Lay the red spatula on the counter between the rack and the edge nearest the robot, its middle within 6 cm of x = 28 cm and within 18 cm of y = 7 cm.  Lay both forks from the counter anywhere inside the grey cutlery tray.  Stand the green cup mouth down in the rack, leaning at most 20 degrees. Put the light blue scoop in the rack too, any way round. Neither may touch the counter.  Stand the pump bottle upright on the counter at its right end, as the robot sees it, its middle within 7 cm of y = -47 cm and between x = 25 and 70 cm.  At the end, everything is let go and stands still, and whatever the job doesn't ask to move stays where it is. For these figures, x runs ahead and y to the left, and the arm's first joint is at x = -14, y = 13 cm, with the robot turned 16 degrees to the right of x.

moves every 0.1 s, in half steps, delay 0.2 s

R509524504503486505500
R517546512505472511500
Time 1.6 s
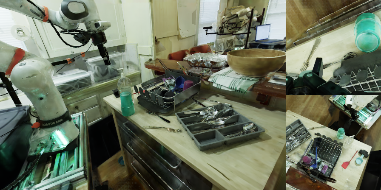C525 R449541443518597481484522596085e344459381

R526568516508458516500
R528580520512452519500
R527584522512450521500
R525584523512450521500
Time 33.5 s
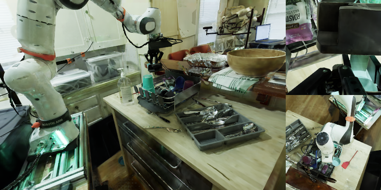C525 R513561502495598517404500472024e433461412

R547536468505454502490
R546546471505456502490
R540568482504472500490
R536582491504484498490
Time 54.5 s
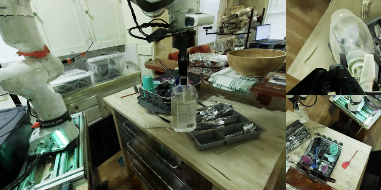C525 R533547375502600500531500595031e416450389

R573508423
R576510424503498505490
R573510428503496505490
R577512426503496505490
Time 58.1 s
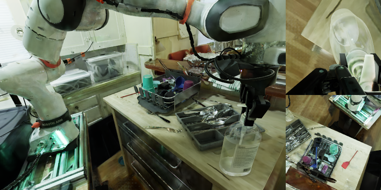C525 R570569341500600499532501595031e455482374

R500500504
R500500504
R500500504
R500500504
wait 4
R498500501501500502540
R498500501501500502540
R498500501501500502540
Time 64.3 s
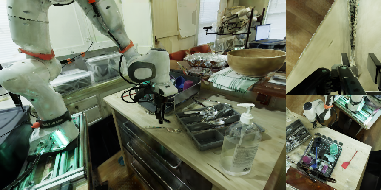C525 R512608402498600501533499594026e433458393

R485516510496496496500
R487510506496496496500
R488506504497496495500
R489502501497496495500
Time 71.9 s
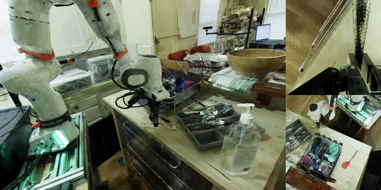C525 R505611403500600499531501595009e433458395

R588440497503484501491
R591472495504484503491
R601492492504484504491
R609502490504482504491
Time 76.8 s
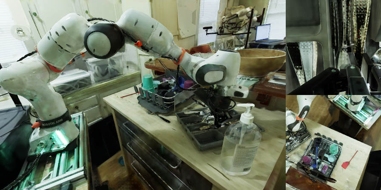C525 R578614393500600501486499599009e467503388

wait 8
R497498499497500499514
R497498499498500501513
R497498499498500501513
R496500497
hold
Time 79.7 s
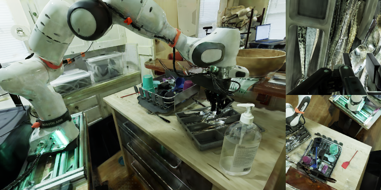C525 R573594393500600503460497592022e460487386

R436496529524446490500
R439492530523446488500
R441490529523446488500
R443490529523446488500
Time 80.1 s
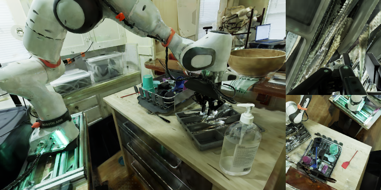C525 R563596396499599511438490577022e455481381

R444490528522446487500
R446488527522448487500
R448488526522448487500
R451486527522448487500
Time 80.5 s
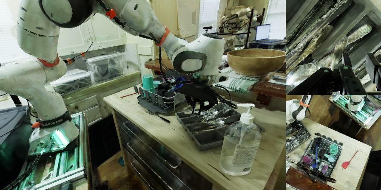C525 R554597399496598518421486560022e451476377

R453486526522448487500
R453486528521448485500
R455484527521448485500
R454484525522448487500
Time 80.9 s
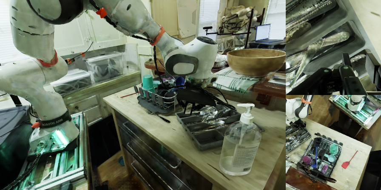C525 R544598402492596525407484532022e447473373

R454482525522448487500
R454482525522448487500
R454480525523448488500
R454478525523448488500
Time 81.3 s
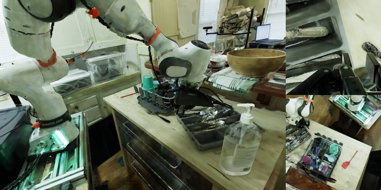C525 R534599405487595529401485505022e444471370

R457480526523448488500
R460482527523448488500
R467486528523448488500
R472490529522448487500
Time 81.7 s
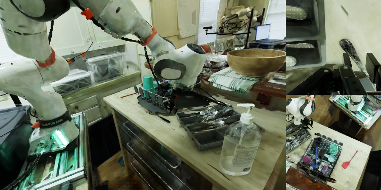C525 R525600408480592533403488477022e442470367

R479510539522450487500
R486524545521454488500
R495530543517462489500
R510532542517470489500
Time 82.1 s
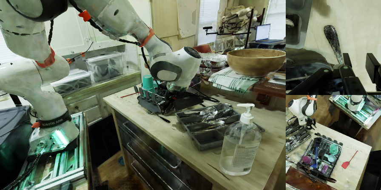C525 R518601411475591534411492456022e441470366

R521530539515476490500
R531526536514480488500
R539520534513484489500
R545516531512486488500
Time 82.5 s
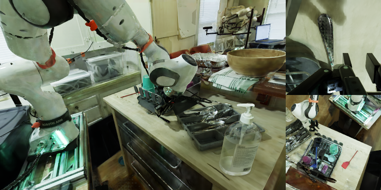C525 R512607416469589534420495440022e444473364

R549512527510488488500
R548512525510490488500
R549512522510492488500
R548512521510492488500
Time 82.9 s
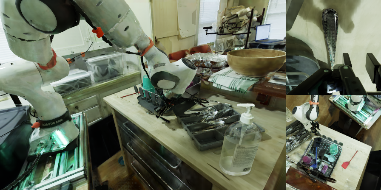C525 R511611419467588533425496434022e447476364

R546510517510494488500
R546506513508496489500
R547502510508498489500
R548500507506498490500
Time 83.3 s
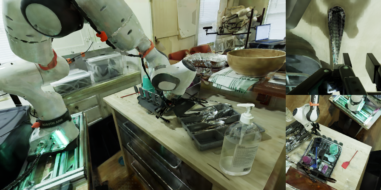C525 R510613421466588534427498432022e448478364

R548498507506498490500
R548498507506498490500
R541498506506500490500
R527500505504500494500
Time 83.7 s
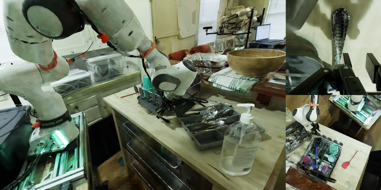C525 R512613421467588534428499431022e449479364

R513502503
R504500503
hold
hold
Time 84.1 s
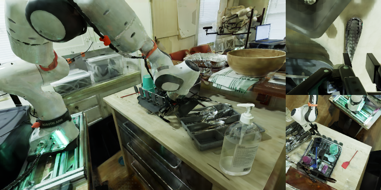C525 R517613422470588536428503431022e450480363

hold
R497498499
R497498499
R501508506498502501505
R504514512498504501505
R504518513
R501522511
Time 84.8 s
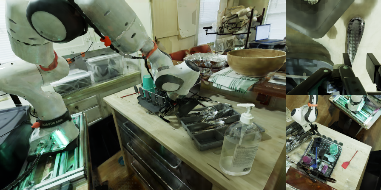C525 R517613423470588536428504431025e450481363

R497522508
R496522506
R496520504
R496520504
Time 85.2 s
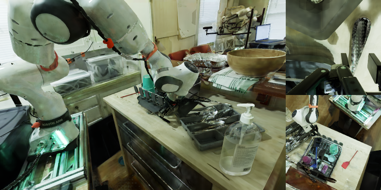C525 R517615424470588536428504431027e451482364

R494518505
R493518504
R495514503
R494510501
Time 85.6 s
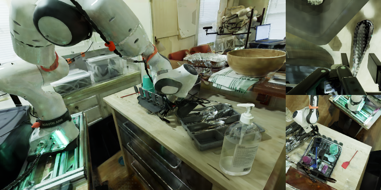C525 R516617425470588536428504431027e452483364

R496508500
R496506500
R496506500
R496506500
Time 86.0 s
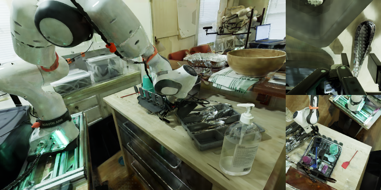C525 R516618426470588537428504431027e453484364

R496506500
R497504499
hold
hold
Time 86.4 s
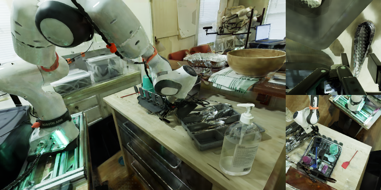C525 R516619426470588536427503432027e453484364

hold
hold
R497498499500500500473
R497498499500500500473
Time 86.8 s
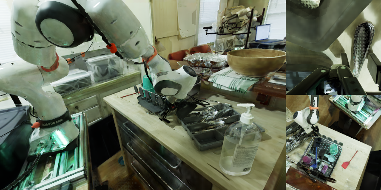C525 R516619426470588536427503432027e453484364

R499498498500500500476
R499498498500500500486
R499498498500500500486
R499498498500500500486
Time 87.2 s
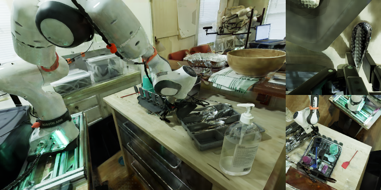C525 R516619426470588536427503432015e453484364

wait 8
R495496494
R488494488
R477492476
R470490466
R470472457
R472454453
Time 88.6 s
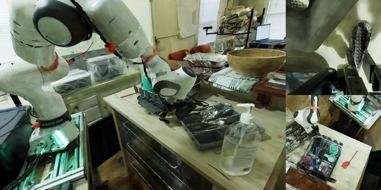C525 R515619424470588536426502432014e452483364

R480430452
R484410454
R491398451505502502490
R499394449505506502490
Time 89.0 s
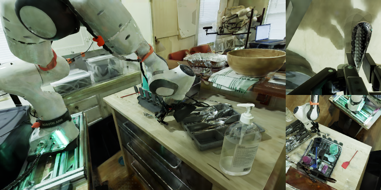C525 R512615415471589535426502433014e447478361

R510396444505512502490
R517398440505516502490
R513424462507512501490
R508448485508506503490
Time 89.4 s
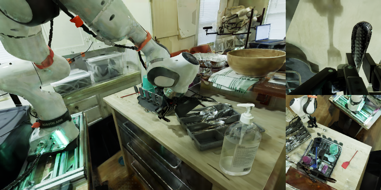C525 R513602405473590535422501437014e439470360

R504468507510502502490
R503480519510498502490
R504482521510498502490
R504482521510498502490
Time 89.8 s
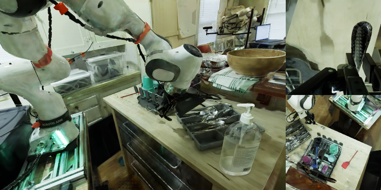C525 R514596399475590535419500441014e435467361

R504484516509498500490
R506488508507498501490
R505492502
R505498497
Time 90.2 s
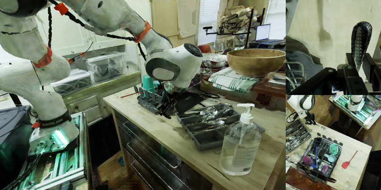C525 R514595402474589538420502440014e435467361

hold
R501504502
R502504504
R502504504
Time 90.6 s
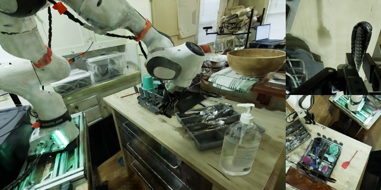C525 R514594401473588539420502440014e434467360

R501504502
hold
hold
hold
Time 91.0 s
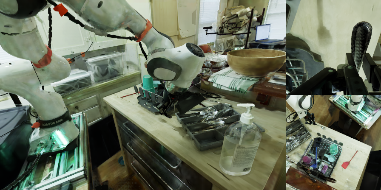C525 R514594402473588540420503440014e435467360

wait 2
R512498479497516499490
R522498460497532499490
R533498441497546499490
R537498430497554499490
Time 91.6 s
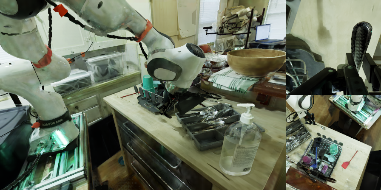C525 R515594401474588541419503442014e435467359

R540500433497558499490
R543500438496558500490
R545500451494558501490
R545500460494558501490
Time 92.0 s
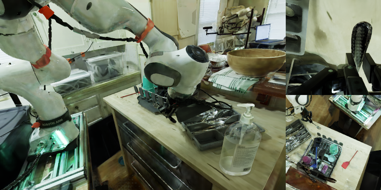C525 R520594392485587547407504464014e432467356

R544500471494558501490
R540500478495558503490
R538502483495558503490
R536504487493558504490
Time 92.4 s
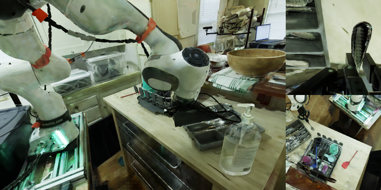C525 R528593387498587550400503491014e432468355

R536506491493558504490
R536508496492556502490
R536506500492556502490
R537506502491558504490
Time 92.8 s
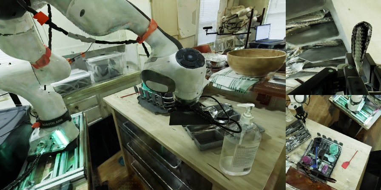C525 R536593386511586549402502518014e432468356

R538506501491558504490
R538504501491558504490
R540502500490558503490
R539502498492558502490
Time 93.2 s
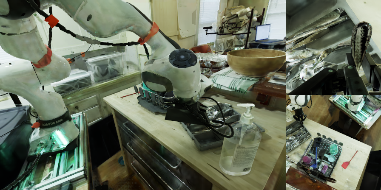C525 R543594387522586546409501541014e434468358

R538500499492558502490
R537500497492558502490
R538498497492558502490
R541496497494558501490
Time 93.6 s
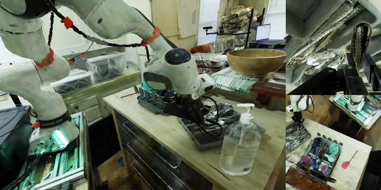C525 R551595389533587536426501567014e439469364

R547492499494558501490
R551488499496558500490
R551490499495560498490
R550490497496560497490
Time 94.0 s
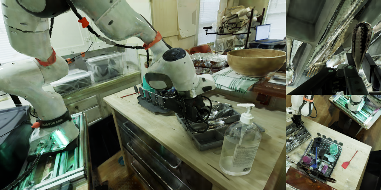C525 R556596390539588527443500582014e443469371

R546502497496554497490
R544510498496550497490
R536532496496534496490
R530548494496522496490
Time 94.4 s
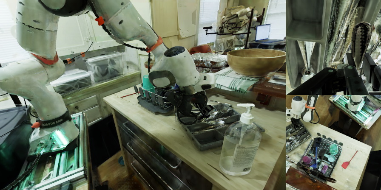C525 R563597391543589513471500596014e448471384

R525556492497512495490
R520544486497508495490
R518536487497506495490
R517526489497506495490
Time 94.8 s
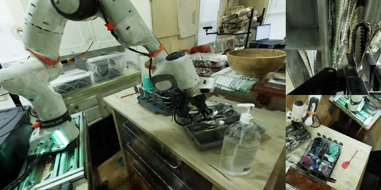C525 R566603392544589508480501598014e452475390

R513522491497504495490
R513518494497504495490
R513518494497504495490
R511516495497504495490
